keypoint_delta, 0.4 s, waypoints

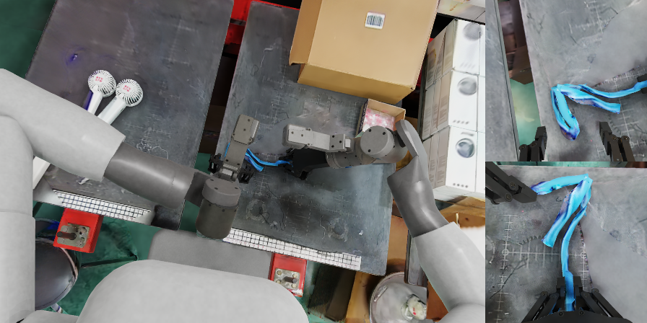R 170 846 222, -61 79 6, 11 1 99, 9. L 49 799 207, 16 84 51, 95 1 -32, 61. Camera 867, 8 96 25, 100 -9 0

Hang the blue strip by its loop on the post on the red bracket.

R578495596501500511499500492 L500500500505500499496499502
